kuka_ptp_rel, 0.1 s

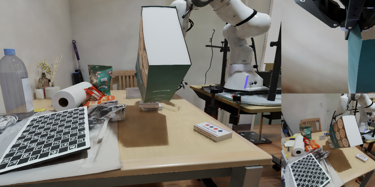R joints 5 50 -13 -130 133 46 -54, 559 126 244, 53 61 59, 1 69 -72, 6. Camera 694 808 230, -14 -97 -21, -99 14 -1

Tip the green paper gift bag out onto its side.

PTP_REL {A1 0.36, A2 -2.98, A3 1.09, A4 -1.17, A5 0.89, A6 5.62, A7 2.98}
GRIP(0.1)
